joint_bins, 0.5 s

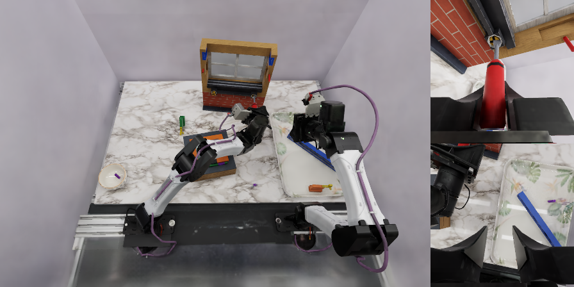R joints 1 60 65 -46 -8 -6, 286 -278 236, 73 15 -66, 20 -98 -1, 42. L joints -54 141 104 29 -47 -74, 474 -179 137, 99 -12 -10, 5 -39 92, 19. Camera -167 47 949, 50 -1 -87, -2 -100 0

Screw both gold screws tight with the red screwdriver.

128 128 128 128 128 128 129 126 121 124 120 127 139 0
